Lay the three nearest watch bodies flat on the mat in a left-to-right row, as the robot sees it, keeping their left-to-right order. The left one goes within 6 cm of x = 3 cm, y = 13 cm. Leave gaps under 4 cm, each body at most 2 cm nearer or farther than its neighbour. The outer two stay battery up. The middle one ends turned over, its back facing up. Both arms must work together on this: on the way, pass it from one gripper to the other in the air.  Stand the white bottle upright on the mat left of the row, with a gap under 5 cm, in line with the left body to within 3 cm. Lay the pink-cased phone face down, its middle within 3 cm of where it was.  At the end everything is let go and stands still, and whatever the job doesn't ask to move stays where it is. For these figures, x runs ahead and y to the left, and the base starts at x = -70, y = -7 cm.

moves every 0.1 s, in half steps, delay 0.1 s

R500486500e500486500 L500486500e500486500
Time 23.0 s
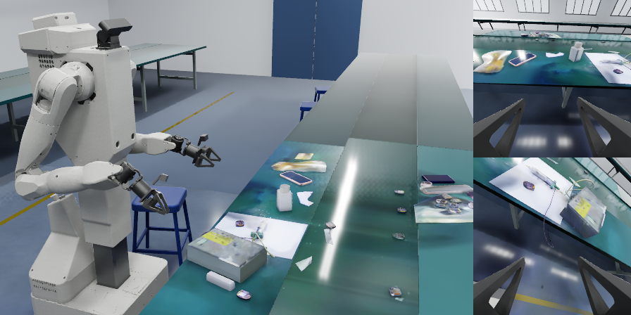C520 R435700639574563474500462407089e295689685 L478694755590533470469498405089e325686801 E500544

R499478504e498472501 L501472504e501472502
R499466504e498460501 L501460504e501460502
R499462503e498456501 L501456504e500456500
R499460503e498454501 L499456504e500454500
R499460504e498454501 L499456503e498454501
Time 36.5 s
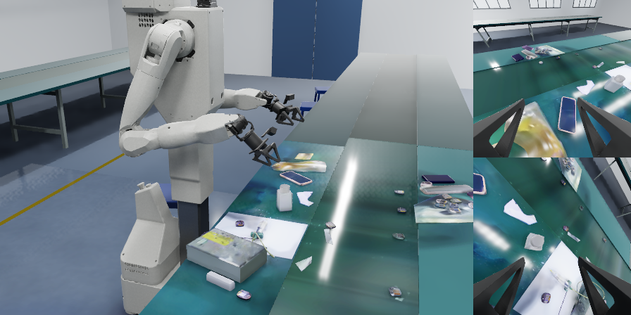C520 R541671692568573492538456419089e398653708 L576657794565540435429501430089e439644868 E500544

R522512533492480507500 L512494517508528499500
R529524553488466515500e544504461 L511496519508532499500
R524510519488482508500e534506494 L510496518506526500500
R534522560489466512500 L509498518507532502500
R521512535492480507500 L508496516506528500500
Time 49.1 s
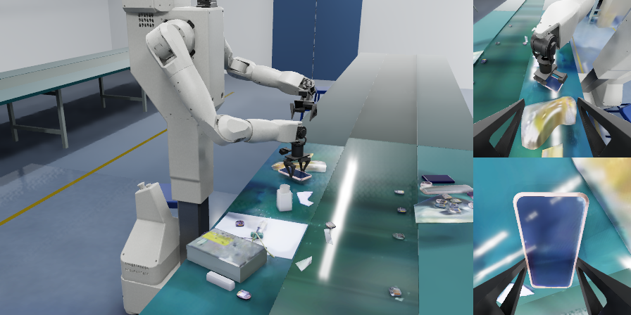C520 R573710768507600505576492564078e482642702 L580657810473557422405499533089e499613901 E500544

R498466475510486473490
R489474474515482469490
R494468477516476462490 L497506484499500509500
R493462487516478467490 L497506484499500509500
R491468469513480466490 L499506473496500512500
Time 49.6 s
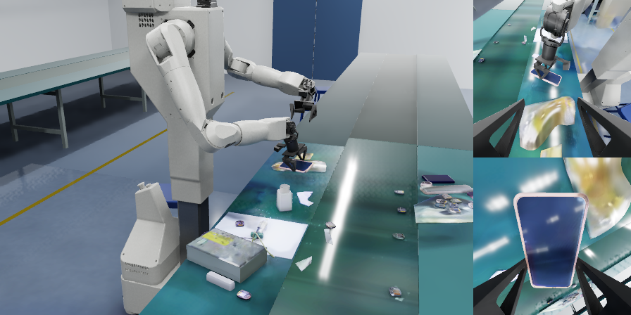C520 R573702764533592521557462573078e471642684 L579659809470556423406495533089e501615899 E500544

R500456468518476455490 L494518441494500530500
R491444475524468447490 L489532408491500546500e543554428
R487452462522470448490 L485540378486500558500
R489456457521472450490 L487540371484500563500
R491454461521472450490 L493540365485498565500e547568380
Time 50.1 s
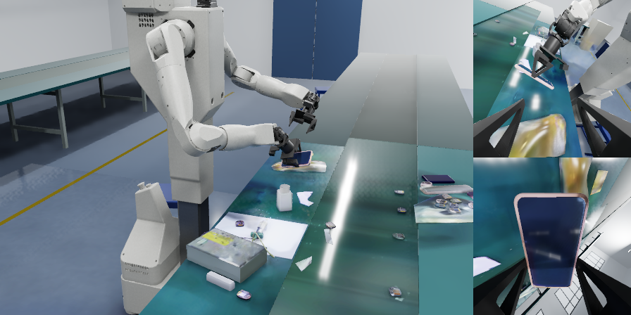C520 R573690758560563548515431571078e458639665 L575667792453538420413464534089e507625884 E500544

R490452465522470448490 L490544355484498569500e546562372
R493446468524472447490 L486544363485500565500e539554374
R496450463522472448490 L489538372485500560500e531548377
R498456465521474450490 L492524403490500539500
R500458468519476453490 L493510432495500521500
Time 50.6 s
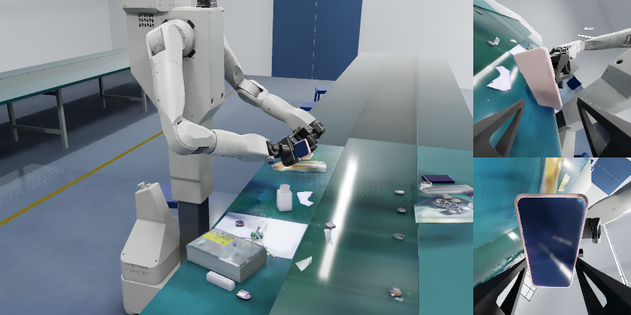C520 R570679752563521575463423552078e450634655 L570679763443503418440430539089e514637862 E500544

R506464475513484466490 L492494460496500508500
R509470484508490476490 L500494483e513488506
R507474491507492483490 L499494492e514484516
R505478496507494485490 L499494498
R506482500506498492490 L507492502
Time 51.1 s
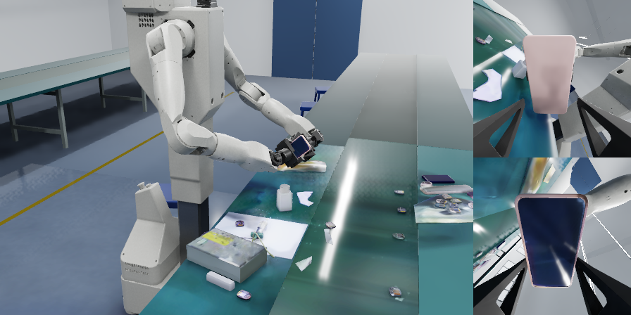C520 R569674748557502582443429541078e450633653 L568679757443499418443428540089e515639856 E500544

R507486502 L504494501
R506486504 L503496501
R505486502 L502496499
R505488502 L503496501
R505488502 L503496501
R503488503 L503496501
R501490504 L502496499
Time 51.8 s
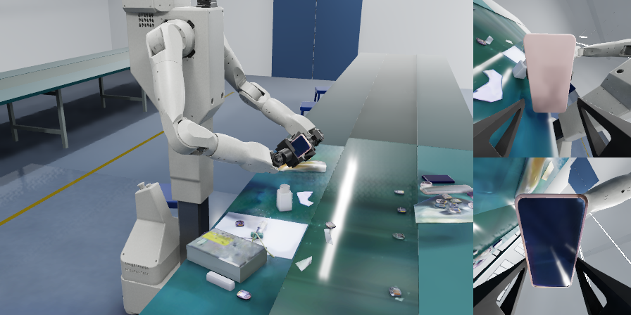C520 R570673748557500582442429540078e450633654 L568679757443500418443428540089e515638857 E500544

R501494502 L502496499
R502496499 L502496499
R502496499
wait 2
L493496487499500498500
L489494476499500496500
L480492467
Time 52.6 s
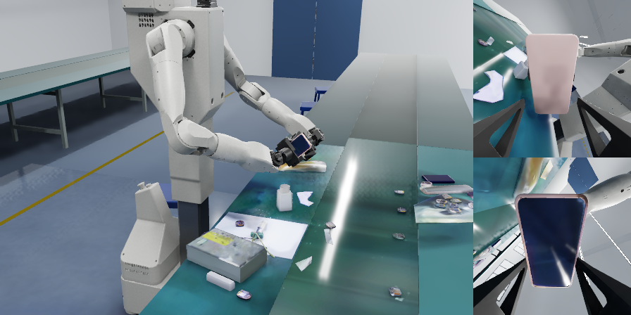C520 R570673748557500583442429540078e451633654 L568678755444501417441430540089e516638857 E500544

L475496466
L480498473e505494502
L481504481e506492504
L487504492
L501498497
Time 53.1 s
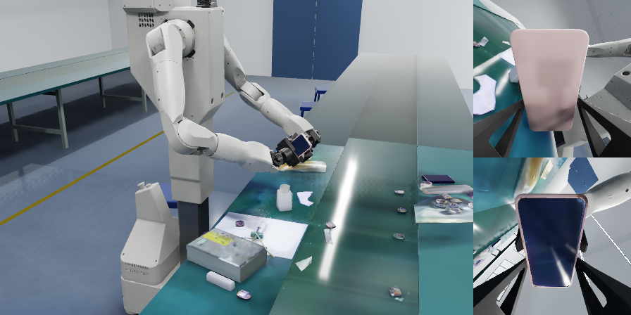C520 R570673748557500582442429540078e451633654 L564678749443500418442430541089e516638856 E500544

L502496499499500498471
L497500499500500500471
L496500499500500500483
L496500499500500500483
L496500499500500500483
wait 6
R500500500498500501514
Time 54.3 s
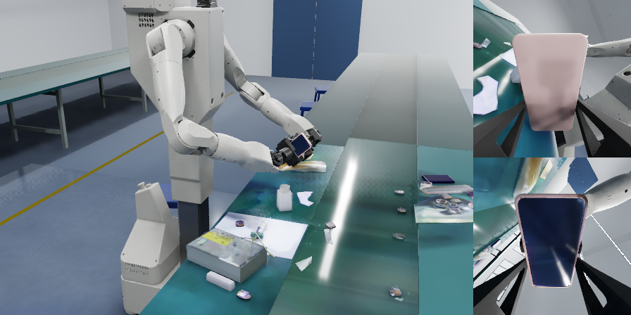C520 R570672748556499583441429540078e451633654 L564677749444500417441430540078e516638856 E500544

R500500500498500501513
R500498500500500500512
L498494501
R496504501 L503494501
R496504501 L502494499
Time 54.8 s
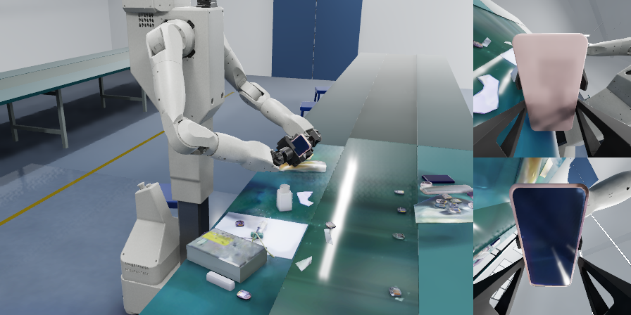C520 R571671748557499582441430540089e451633654 L564678749444501417440430540078e515638857 E500544

L503496501
R485500482
R475500464
R456508435498504507479 L509504514506502494490
R445516411496510514479 L516510526512504487490
